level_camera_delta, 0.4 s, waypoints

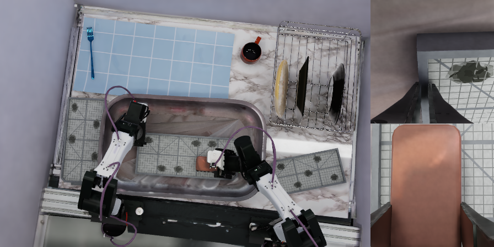R 103 1446 49, -80 59 4, 7 3 100, 50. L -182 1478 137, 4 99 10, 100 -3 -7, 7. Camera 1505, 0 99 14, 100 0 0

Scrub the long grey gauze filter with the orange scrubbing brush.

R496499504502500502460 L495510493497500502493
